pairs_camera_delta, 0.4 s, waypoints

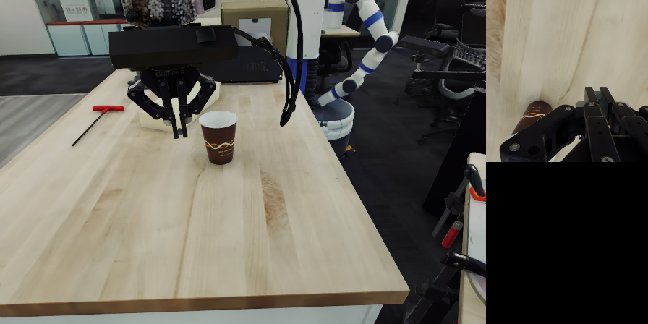R -106 -55 473, -1 76 65, -97 16 -20, 10. Camera 385, -2 -83 -56

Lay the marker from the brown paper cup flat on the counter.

position x=-8 y=+82 z=+34 rotation rx=+17.1 ry=-2.7 rz=+3.8 grip=-10
